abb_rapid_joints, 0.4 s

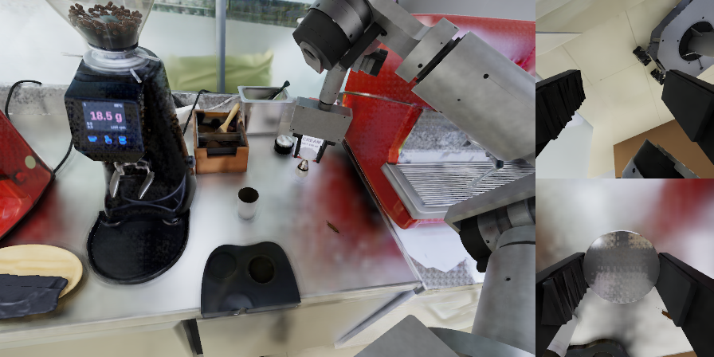R joints 38 88 -132 -90 -109 52 -15, 629 -464 107, 4 -1 -100, -62 -78 -2, 57. L joints 32 64 -92 -112 -70 147 -21, 462 433 93, -20 -5 -98, -68 -72 17, 72. Base. Head -30 48. Camera 210 -25 574, 57 -42 -71, -48 -87 14
T_ROB_R: MoveAbsJ [38.1,88.0,-132.4,-89.6,-108.8,51.6,-15.1], vmax, fine, tool0;
T_ROB_R: g_MoveTo 57.2;
T_ROB_L: MoveAbsJ [31.9,64.4,-92.1,-111.6,-69.8,146.7,-21.2], vmax, fine, tool0;
T_ROB_L: g_MoveTo 72.0;
Set_base [0.0,0.0,0.0];
Set_head [-29.9,47.9];

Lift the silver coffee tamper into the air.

T_ROB_R: MoveAbsJ [36.8,77.7,-133.8,-75.5,-116.3,70.3,-18.8], vmax, fine, tool0;
T_ROB_R: g_MoveTo 15.7;
Set_base [0.0,0.0,0.1];
Set_head [-29.9,48.0];
